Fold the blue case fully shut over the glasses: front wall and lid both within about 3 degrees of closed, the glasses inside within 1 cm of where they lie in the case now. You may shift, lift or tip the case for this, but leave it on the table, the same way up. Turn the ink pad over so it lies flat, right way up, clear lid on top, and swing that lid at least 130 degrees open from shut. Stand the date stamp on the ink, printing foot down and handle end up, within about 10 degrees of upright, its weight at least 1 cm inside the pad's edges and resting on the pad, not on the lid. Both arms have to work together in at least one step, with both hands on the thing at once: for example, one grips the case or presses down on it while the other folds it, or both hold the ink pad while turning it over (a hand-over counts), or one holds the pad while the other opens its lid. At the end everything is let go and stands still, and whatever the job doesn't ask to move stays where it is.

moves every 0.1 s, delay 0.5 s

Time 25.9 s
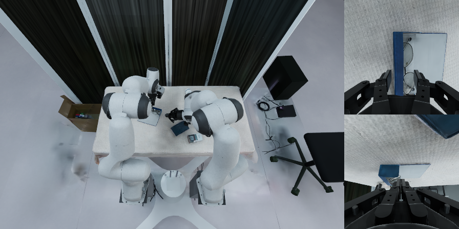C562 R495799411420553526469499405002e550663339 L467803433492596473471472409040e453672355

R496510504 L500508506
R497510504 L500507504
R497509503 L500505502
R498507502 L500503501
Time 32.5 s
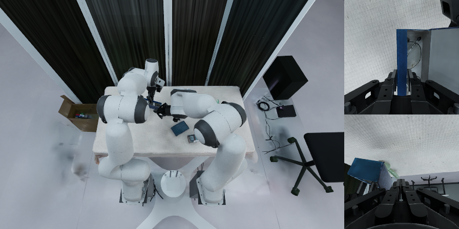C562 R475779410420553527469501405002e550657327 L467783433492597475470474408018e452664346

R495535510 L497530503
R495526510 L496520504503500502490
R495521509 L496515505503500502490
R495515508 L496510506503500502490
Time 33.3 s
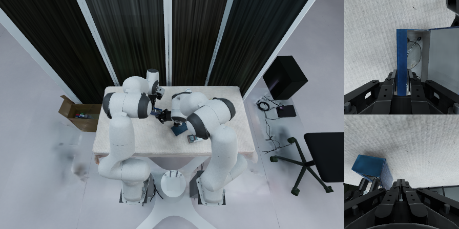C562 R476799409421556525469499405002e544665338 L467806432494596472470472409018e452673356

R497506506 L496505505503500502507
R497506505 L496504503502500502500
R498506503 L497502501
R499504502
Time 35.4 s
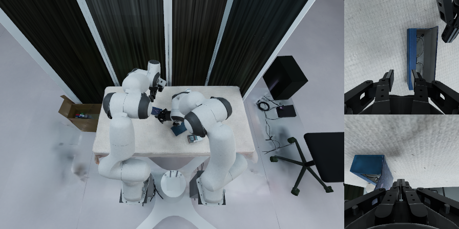C562 R475802412420554526469501405002e542668341 L469792444492597478470477408032e453672355

R509500520497499498499 L502500497496500499500
R505503513497499498499 L503499498497500499500
R503508510497499498499 L503498499
R502512508497499498499 L504498500
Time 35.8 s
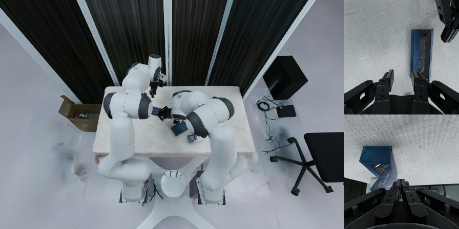C562 R476798416420553527469502405002e544667340 L470785448491597479470477407032e454672355

R503514508496498498499 L503499499
R503515510496498498499 L503500499
R504514511497498499499
R503514511497499499499
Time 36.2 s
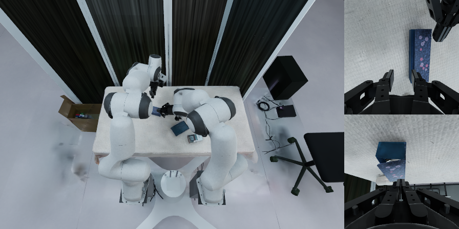C562 R479795421420553528468502405002e545667341 L470786448491597476471475408032e454673356

R502512508497499499499
R500510505497498499499
R499508503497498499499
R499507502497498500499
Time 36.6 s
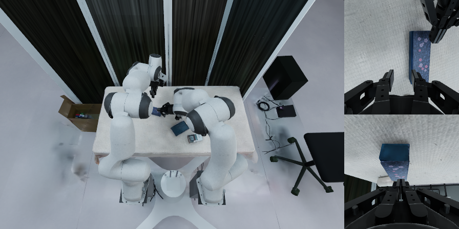C562 R479796423420553527469502405002e545668342 L471785448492597476471474408032e454674356

R499507502497498500499
R500507501497498500499
R500506502
R500505502
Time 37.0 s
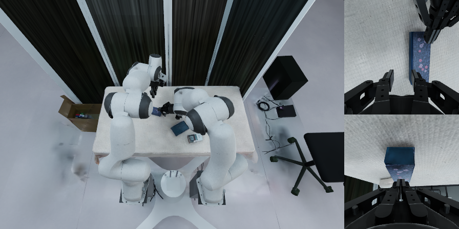C562 R480798425420554528468502405002e544669344 L471786448492597475471474408032e454674356

R500502501
hold
hold
hold
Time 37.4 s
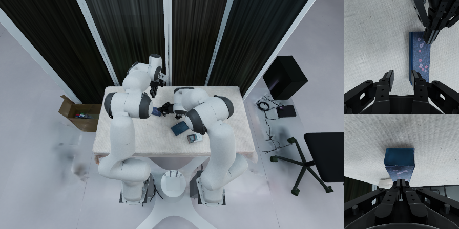C562 R480799425420554526469501405002e544670344 L471786448492597475470474408032e454674356

hold
hold
hold
hold
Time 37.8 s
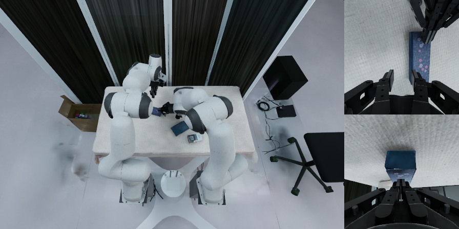C562 R480800425420554525470499405002e544671345 L471786448492597475470474408032e454674356

hold
hold
hold
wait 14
R507488497500498496540 L500476499498493499490
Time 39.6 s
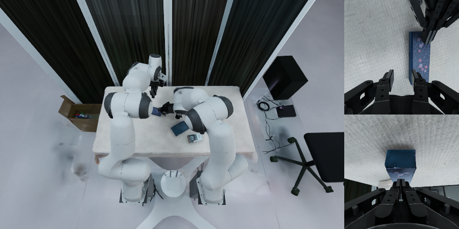C562 R480800425420554525470500405002e544670345 L471786448492597475470474408032e454674356

R514475493500496493540 L501453498495486497490
R519470490501493490540 L500449492493479496493
R523469488501493487540 L499454488492476496500
R523478485501492486540 L499468482491474496500
R522487482501491484540 L500480477489473496500
R521496480501490483540 L500487473489473496500
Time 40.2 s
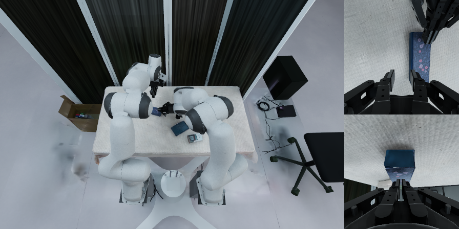C562 R480799425420555524472500404009e545669344 L471784448494597475472474407025e453673356

R521501480501490483538 L500489470488473496500
R520503481501490483529 L499488467488473496500
R521503482502491483521 L499485466489473496500
R521502483502491483512 L499484465489473497500
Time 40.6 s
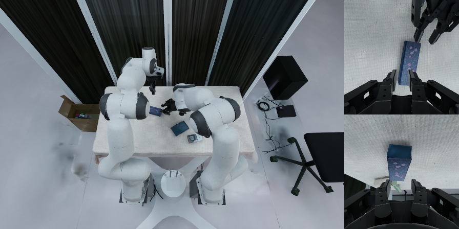C562 R486790422424563517481504402043e548663338 L472771445507595470491470405022e451669352

R522501483502491483500 L499483465489473497500
R521501483502490483500 L499483464489473496500
R521500483503490483500 L499483465489473496500
R521500484503490483500 L499484465489473496500
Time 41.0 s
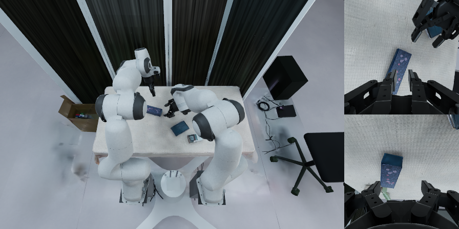C562 R492790416433573509494507400077e550660333 L472769439522591465513462409022e448666349

R521500484504491483500 L499484466489473496500
R521500484504491483500 L499484467490473496500
R521499484504491484500 L500485468490472496500
R521499485504490484500 L500485469491472496500
